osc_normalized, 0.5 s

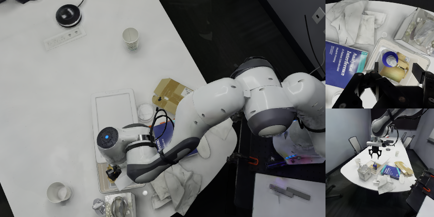R 637 231 239, -13 16 -98, 75 66 2, 70. Camera 486 355 1483, 5 -31 -95, -99 -15 0

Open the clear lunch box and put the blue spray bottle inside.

[0.000, -0.002, 0.006, 0.000, 0.000, 0.000, -0.59]
